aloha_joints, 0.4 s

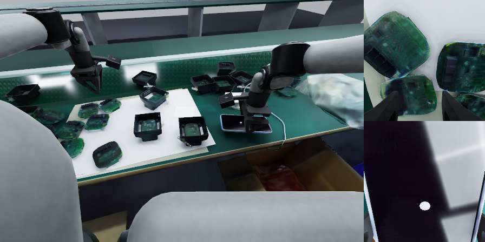R joints -89 54 -89 -115 26 51 -54, 419 -161 43, -1 0 -100, 100 -9 -1, 78. L joints -69 65 -55 -88 -2 23 -86, 523 373 119, 0 0 -100, -98 -18 0, 34. Torso joints 480. Base. Camera 63 62 418, 70 1 -72, 0 -100 -1
[-1.210, 1.143, -0.955, -1.544, -0.043, 0.394, -1.506, 0.37, -1.559, 0.935, -1.549, -1.999, 0.449, 0.893, -0.937, 0.87, 0.480, 0.000, 0.000, 0.000]

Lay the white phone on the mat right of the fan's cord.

[-1.210, 1.143, -0.955, -1.544, -0.043, 0.394, -1.506, 0.38, -1.576, 1.012, -1.577, -1.952, 0.356, 0.734, -1.019, 0.75, 0.480, 0.000, 0.000, 0.001]
